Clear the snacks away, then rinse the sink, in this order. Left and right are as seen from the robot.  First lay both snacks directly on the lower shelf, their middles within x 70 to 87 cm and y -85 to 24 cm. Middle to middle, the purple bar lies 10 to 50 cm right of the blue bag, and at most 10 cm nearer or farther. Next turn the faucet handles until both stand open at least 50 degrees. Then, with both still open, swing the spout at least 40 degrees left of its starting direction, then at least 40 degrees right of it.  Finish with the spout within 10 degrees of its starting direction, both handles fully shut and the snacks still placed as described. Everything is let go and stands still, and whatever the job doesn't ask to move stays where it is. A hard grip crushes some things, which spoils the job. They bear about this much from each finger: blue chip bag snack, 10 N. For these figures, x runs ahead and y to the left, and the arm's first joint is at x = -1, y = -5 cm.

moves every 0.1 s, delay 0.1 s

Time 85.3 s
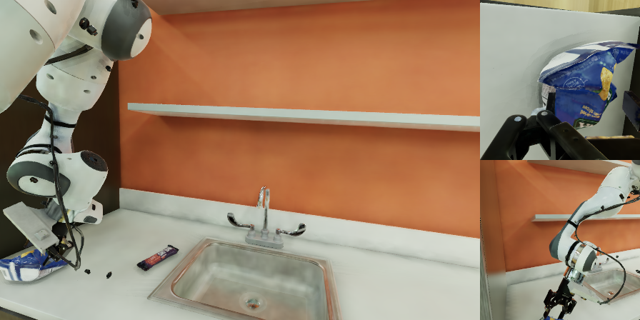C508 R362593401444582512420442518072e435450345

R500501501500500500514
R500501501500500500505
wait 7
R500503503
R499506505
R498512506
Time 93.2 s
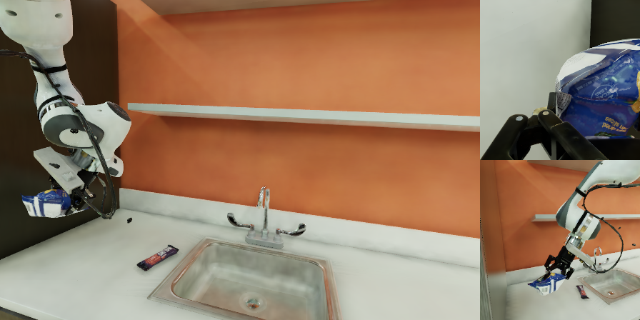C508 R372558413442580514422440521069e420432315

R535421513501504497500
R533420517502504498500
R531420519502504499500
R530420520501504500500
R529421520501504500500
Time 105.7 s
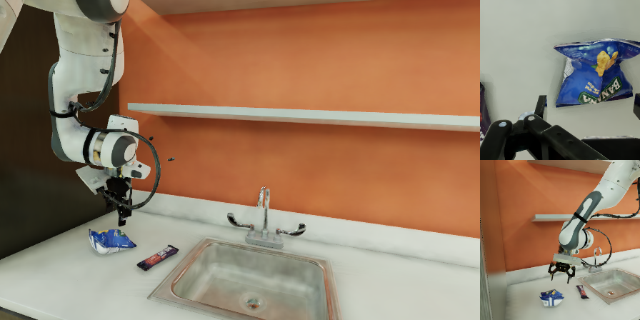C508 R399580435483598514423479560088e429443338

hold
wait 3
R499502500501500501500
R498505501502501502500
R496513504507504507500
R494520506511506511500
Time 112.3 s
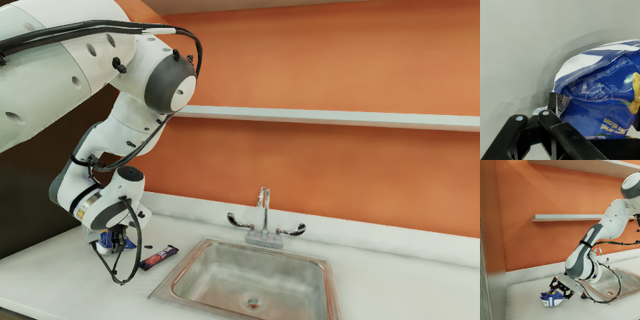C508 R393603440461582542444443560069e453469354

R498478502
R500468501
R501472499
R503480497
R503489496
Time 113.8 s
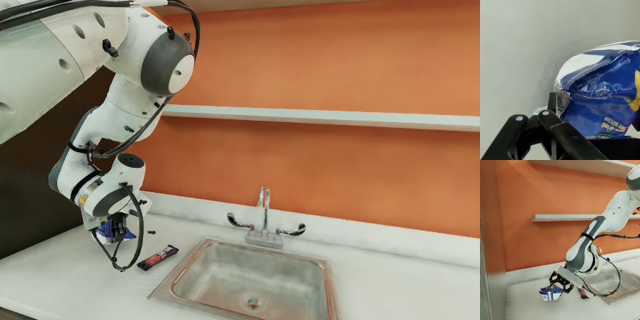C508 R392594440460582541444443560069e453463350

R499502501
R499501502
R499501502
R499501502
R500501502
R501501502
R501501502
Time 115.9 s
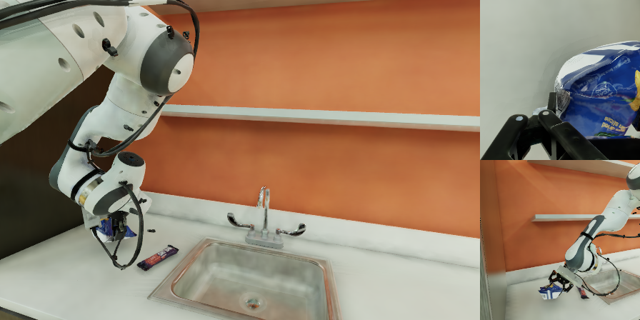C508 R392591442460581543445442559069e453461349

R515431488
R517430482497501498500
R517432479496502497500
R517435477496502497500
R517437478496502496500
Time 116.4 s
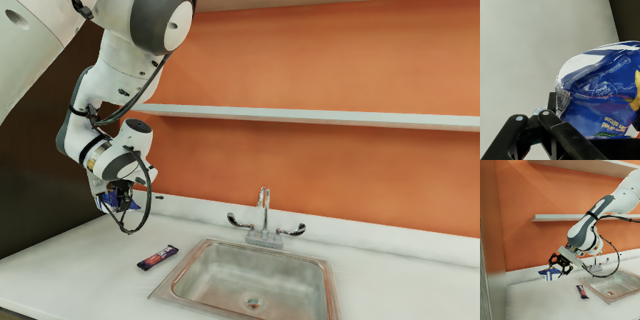C508 R396563444458579544446439557069e454447332

R519437479496502496500
R521437481496502496500
R522436483496503496500
R522436485496503496500
R522436488497503496500
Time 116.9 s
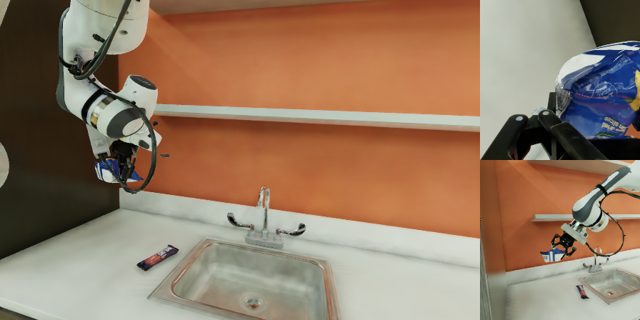C508 R400536440458579543445439558069e451437312

R521433492497503496500
R522429495498503496500
R523425497499503496500
R522423498500503498500
R523422498500503498500
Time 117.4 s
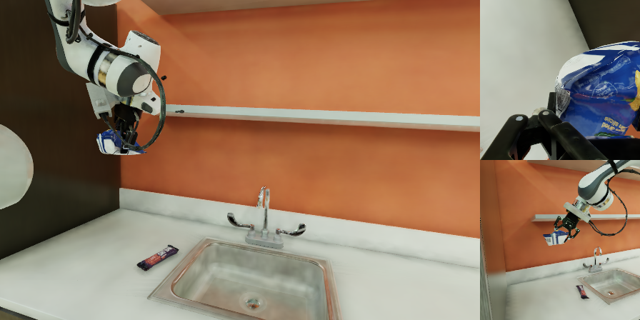C508 R403515438460581542445442560069e450433299

R523424497
R523425497500503498500
R523427498500503498500
R523428498501503498500
R524429499501503497500
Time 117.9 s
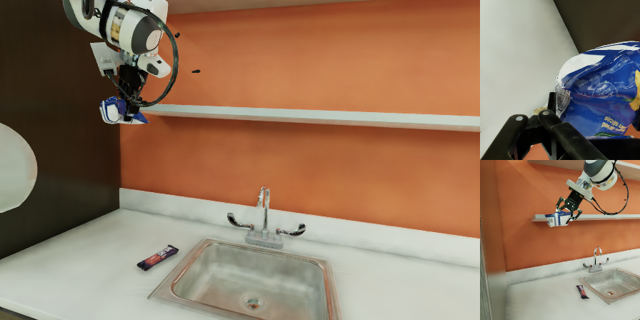C508 R407487437458581541445442560069e453434292

R525430500501504497500
R527436503500504497500
R529441507500504497500
R531451514500504496500
R532459521500504496500
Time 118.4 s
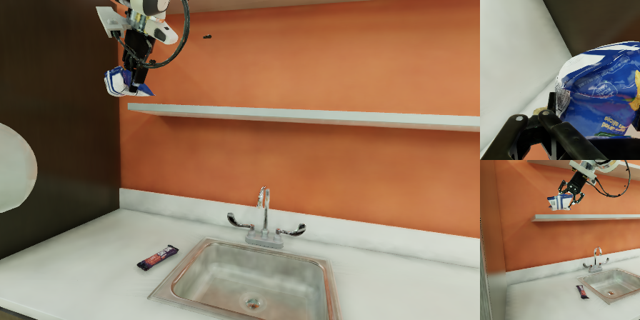C508 R413467437458581541445441559069e453435293

R534470530500504496500
R535477536500504497500
R537485540501503497500
R538491543501503496500
R533491534501503495500
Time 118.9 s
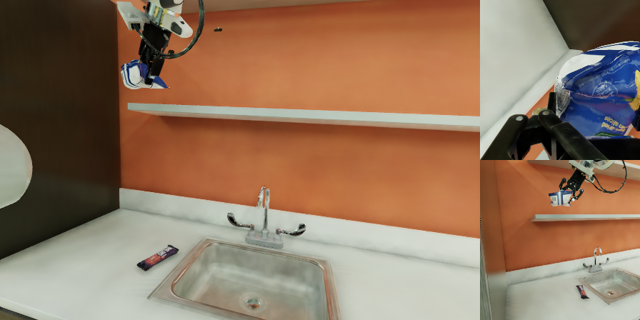C508 R421463448458581541447441561069e450434302

R533492533501503495500
R534492533501502495500
R531492527501502496500
R533494528501502497500
R537497529
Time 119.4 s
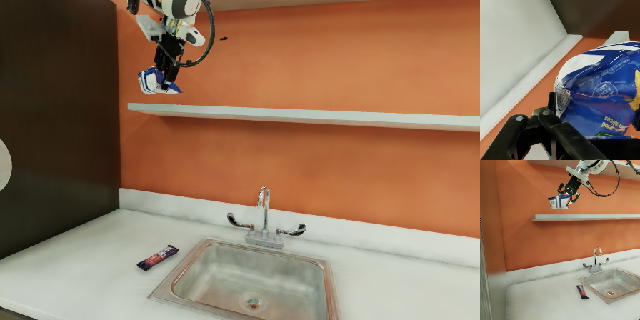C508 R428464461461581543446442561069e446436315

R535500525
R536505528
R538508532
R534507528498502501500
R534509530498502502500
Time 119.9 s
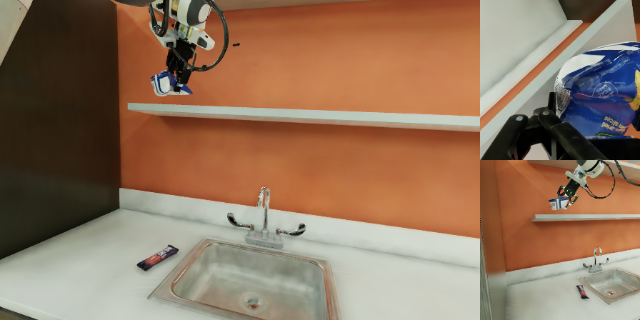C508 R436465471462581544444442559069e450441325

R534509528497503502500
R534509527497503501500
R528507520498504501500
R525510516498504501500
R524513511498504500500
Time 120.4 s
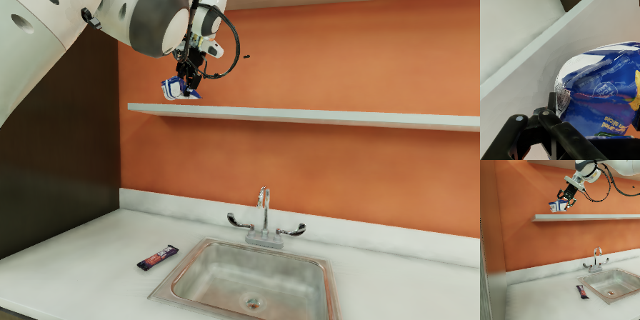C508 R441467481461581544444441559069e453451338

R525515508497504500500
R524515507497504499500
R522516504497504499500
R520516502498503499500
R519516500498503499500
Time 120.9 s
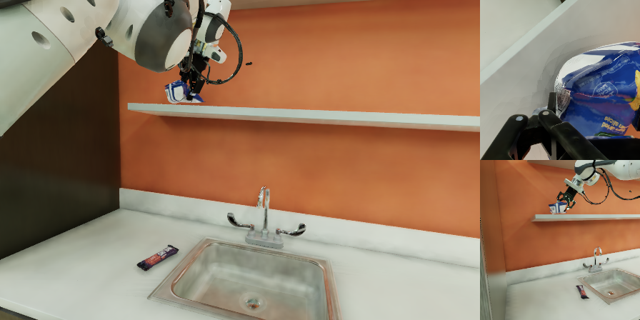C508 R443470483460581544445441559069e453454341

R518517499498503498500
R518517499498503498500
R518515499498503498500
R518513499499504498500
R519512499499504498500
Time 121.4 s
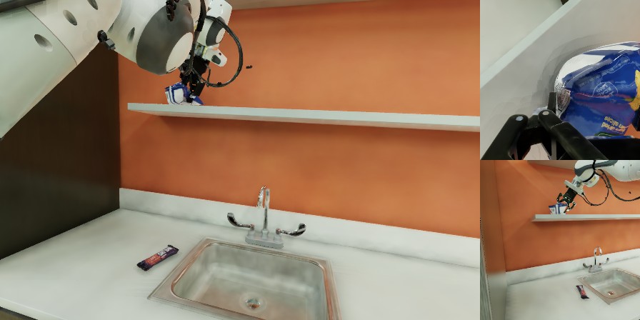C508 R443472483459581543446441560069e454454341

R519511499499504498500
R519511499499504498500
R517509499499503498500
R511506499499502498500
R504503500
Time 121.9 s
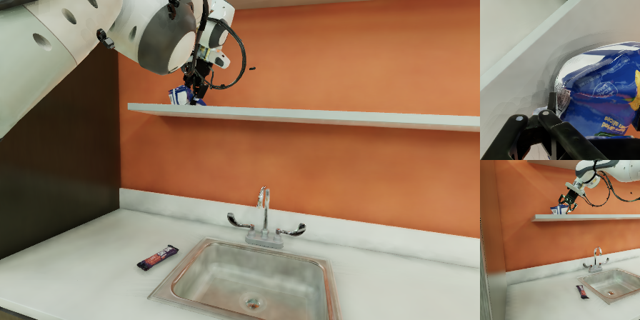C508 R447474483461582543446442561069e455455341

hold
hold
R498500500
R498499500
R498499500
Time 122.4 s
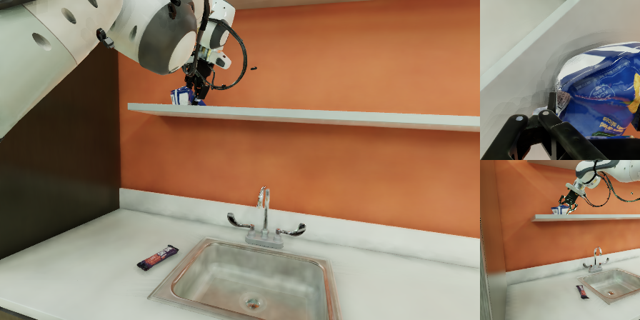C508 R448475483462582543446443562069e455455341

hold
hold
hold
hold
hold
R500499499500500500519
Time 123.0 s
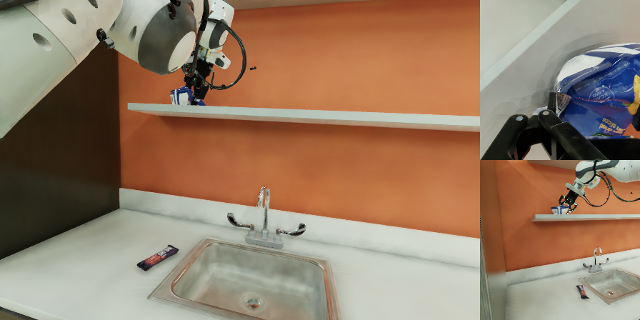C508 R448475483462582543446443562069e455455341

R500499499500500500519
R500499499500500500516
R500499499500500500507
hold
hold
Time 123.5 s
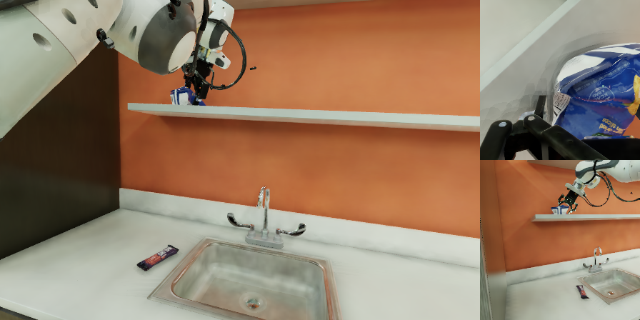C508 R448475483463582543446443562088e455454341

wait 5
R502497498
R504493496
R508481490
R512471483
R514465469
R513464458
R507474461
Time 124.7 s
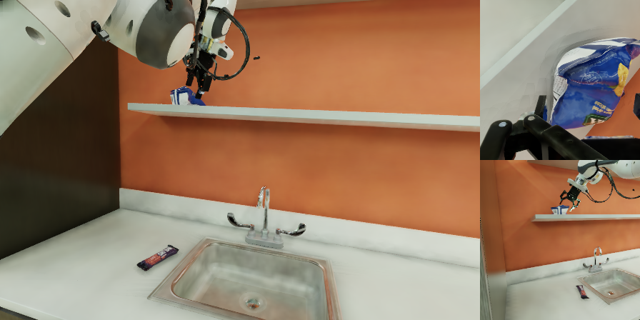C508 R452465478464582544447443562088e455452338

R503487468
R498499477
R496504483499497500500
R496504486500497501500
R497503489501497501500
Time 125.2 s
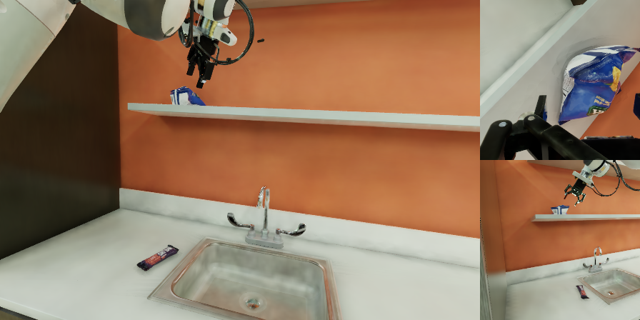C508 R453461470464583543447444564088e455446330

R498501493501497501500
R498500496
R498499498502498500500
R498499499502498500500
R498498499502498500500
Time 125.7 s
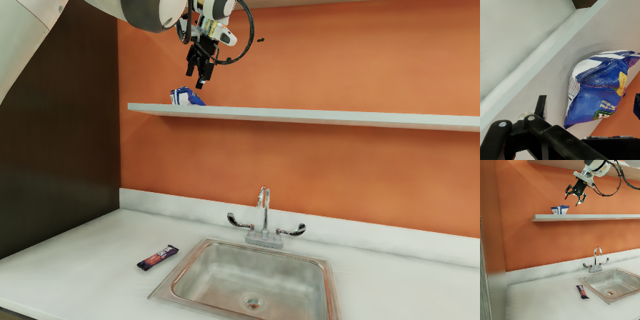C508 R453462468463583542447444564088e455445329

R499498500502498500500
hold
hold
hold
hold
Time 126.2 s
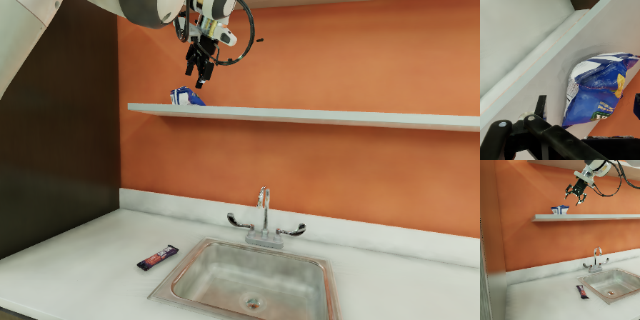C508 R453461468463582543446443562088e454445328

hold
hold
Re487494500
Re474490503
Re465488505
R499498499e462489507
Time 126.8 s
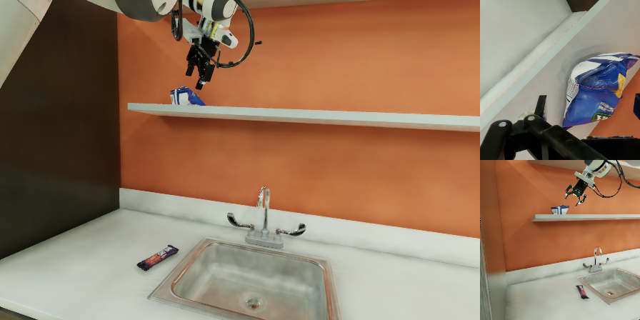C508 R454462468461581543447442562088e451444328

R496495498
R494497497
R495500497
R498504499499498503500
R500505501500498503500
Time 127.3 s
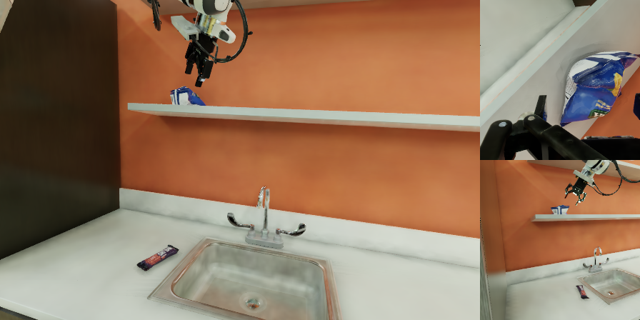C508 R453460468464583544446444562088e443440329

R499503502
R497502503
R496502503
R497501502
hold
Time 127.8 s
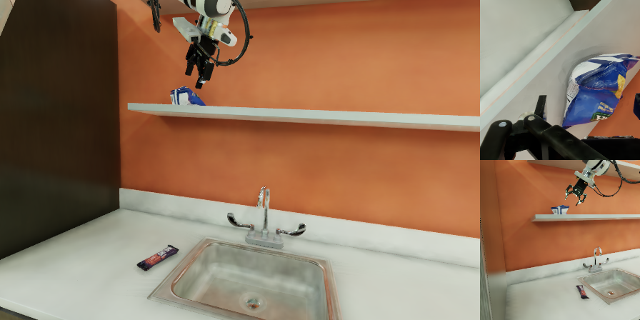C508 R453461468462582543446443562088e443441329

hold
R502499501
R502499501
R502499501
R501499501
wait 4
R499498495498500498500
R497498490497500496500
R493497475492499491500
R488496461487498487500
R489495463488498487500
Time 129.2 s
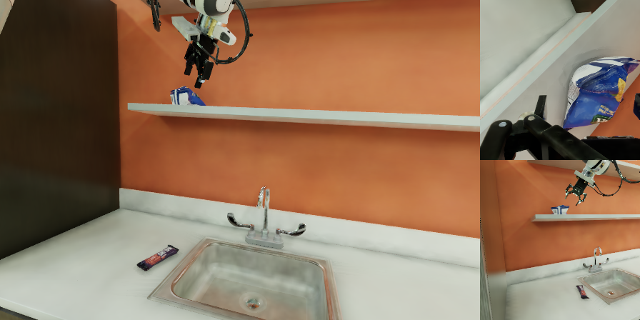C508 R452461464464585539442447562088e442440329

R488495459487499485500
R489498454486499483500
R492500460487500485500
R491508459488500485476
R492517458488500485476
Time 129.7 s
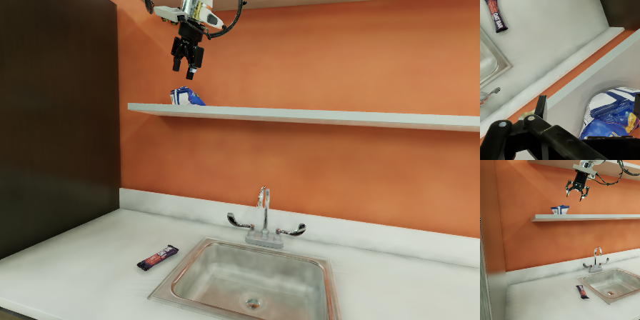C508 R446459452476593526432464565084e436437325

R493532459489500485479
R494541460491500485489
R497538467494500487500
R500542473498500488500
R503546477500500488500
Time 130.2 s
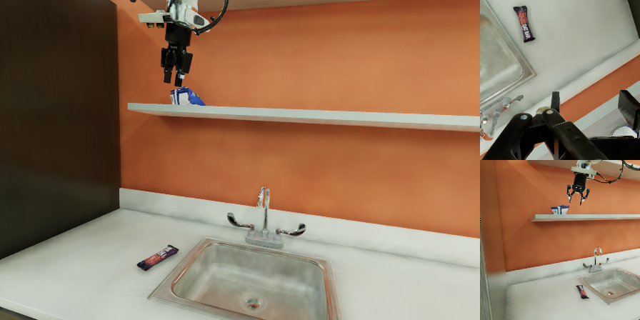C508 R442468444484597517428477566063e431433319

R505551477501500489500
R507539479501500490500
R506539479502500491500
R506540480503499491500
R504546480503499491500
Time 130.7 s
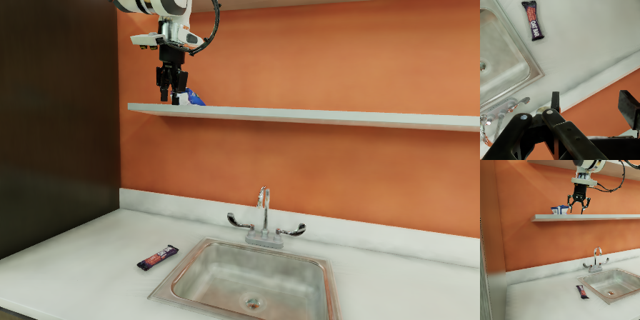C508 R442483441491598518426481565063e425431312

R503537481502499492500
R502538481502499492500
R501539482503499492500
R500544483504498492500
R499535484503498493500
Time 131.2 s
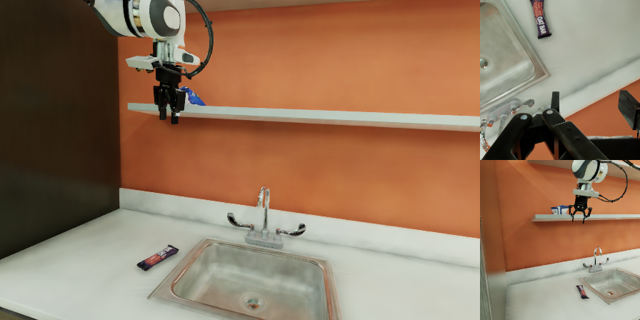C508 R442500438496598520425484564063e421429307

R497536484503498493500
R497537484503498492500
R496542484503498492500
R497534485503498493500
R497535485503497492500
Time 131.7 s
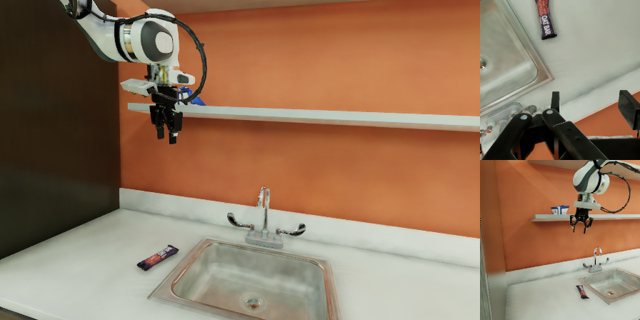C508 R441515435499597523424485563063e419429304

R498536486503497491500
R498541485503497491500
R498532486502497491500
R498534487502498492500
R497536489503498491500
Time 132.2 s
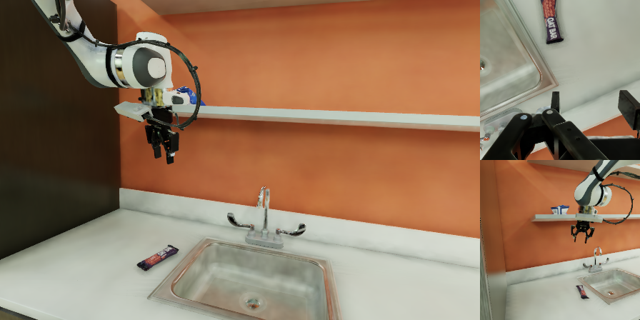C508 R441529432503597525421487560063e419429304

R497542489503498491500
R496534491502498493500
R496537492502498494500
R497538493503498494500
R497544493504498493500
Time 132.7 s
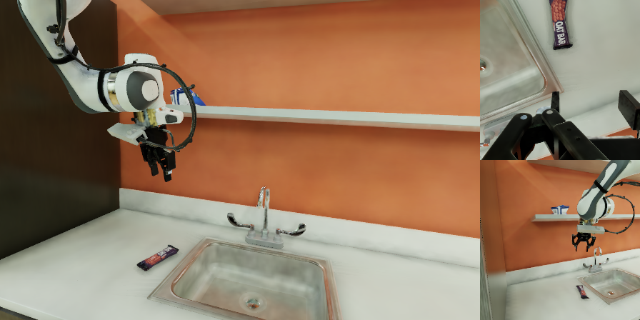C508 R440542429509596527419491558063e420429307

R496535493503499494500
R495537493503499495500
R495538494503498495500
R494543494503498494500
R493535495503498496500
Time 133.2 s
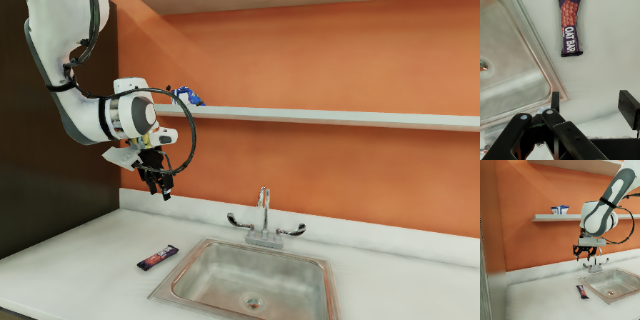C508 R440556427515594529418495558063e424431312

R492537496503498497500
R493538496503498497500
R493542495504498497500
R491534498503498498500
R490532500503498499500
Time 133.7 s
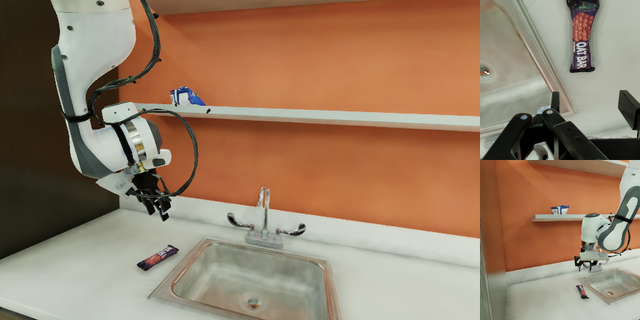C508 R440573422520593531417499556063e433434321

R490527504503498498500
R491525504504497498500
R491522504503497498500
R492519504503498499500
R492515504502498499500
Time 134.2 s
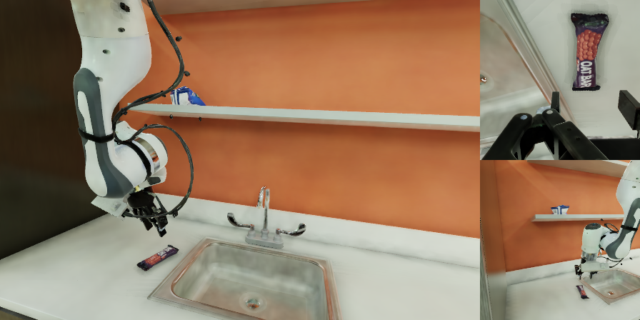C508 R439583421522592533417500555063e437439328

R493512504502498499500
R494510504502498499500
R495509503502498498500
R496508503502498498500
R496508502502498498500
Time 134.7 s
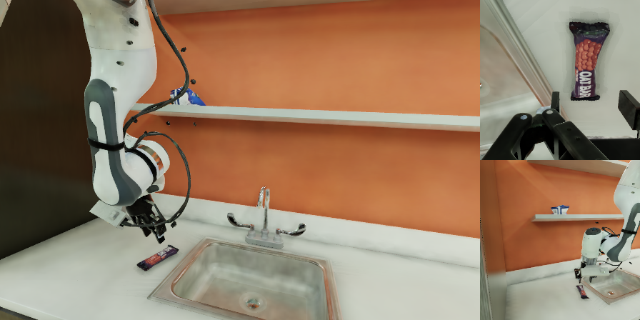C508 R438587421521592534416499555063e439441332

R496506503502499498500
R497503503502499498500
R497501503502499498500
R498499503502498498500
R498498503501498497500
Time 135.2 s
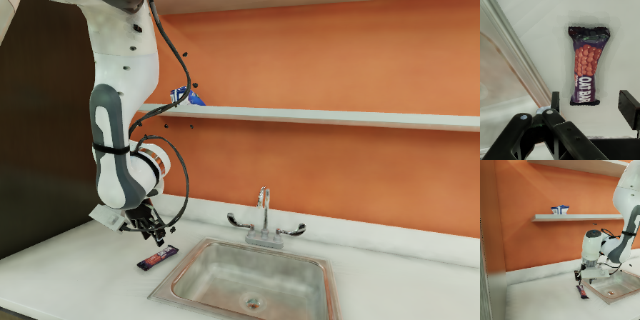C508 R438589421521591534416499555063e439442334

R498498503501499498500
R497499502
R498499501
hold
hold
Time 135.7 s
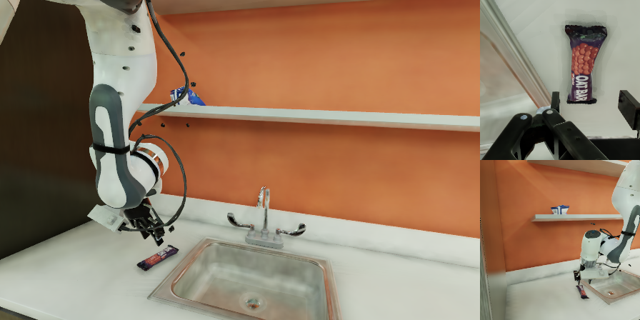C508 R437589422522591535416500554063e439442334

hold
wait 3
R501504502
R502508504
R504520511
R506532517
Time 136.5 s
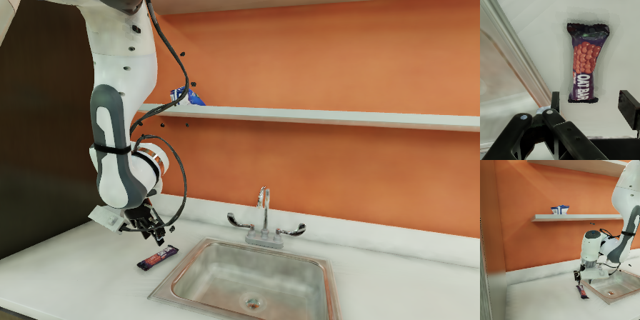C508 R438589423523590536416500554063e440444336

R505542518
R503547518
R500544513
R498539510
R497526507
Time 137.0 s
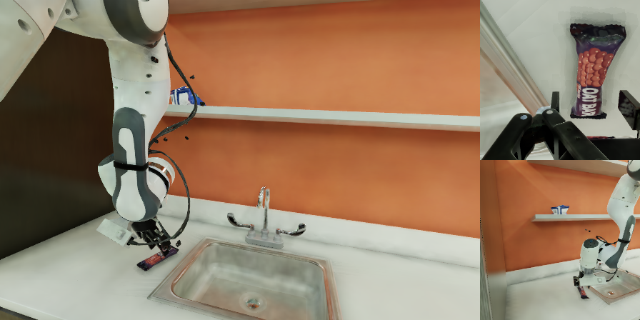C508 R440601427524590536416501554063e444451343

R497515505
R497507504
R498503502
R498502501500500500460
R498502500500500500460
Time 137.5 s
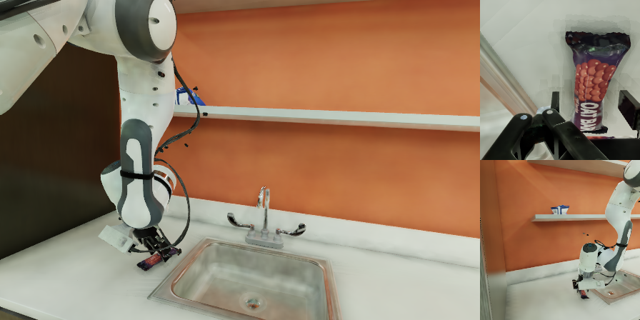C508 R440605428523591536416500554060e446455347

R499502499500500500460
R499502499500500500460
R500502499500500500460
R500501500500500500466
R500501500500500500467
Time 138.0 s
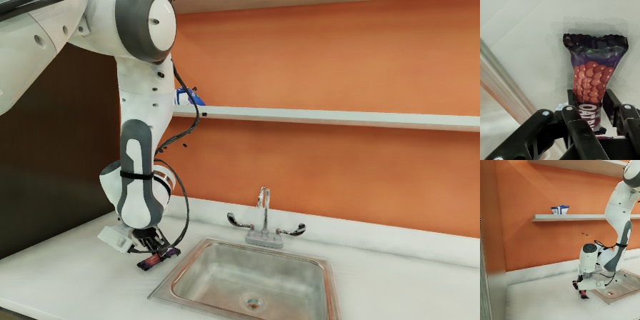C508 R439606428523590536416500554033e445455347

R500501500500500500467
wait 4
R500496500
R500491500
R500475500
R500459499
R500446499
R498438495
R498449491
